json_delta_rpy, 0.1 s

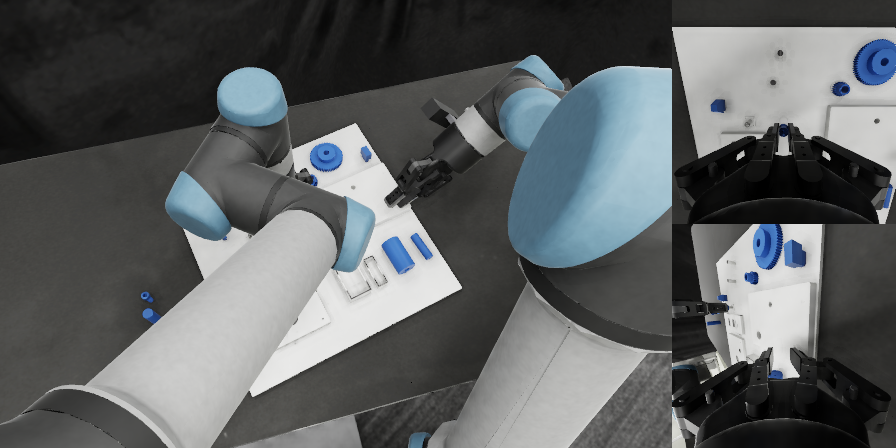R 509 -231 44, -14 73 -67, 13 -66 -74, 26. L 534 -19 63, 0 0 -100, 18 -98 0, 12. Camera 161 -8 774, 41 -13 -90, -28 -96 0

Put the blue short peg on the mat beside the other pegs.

{"left": {"position": {"x": -0.1, "y": -0.2, "z": 6.4}, "grip": 0.00}}
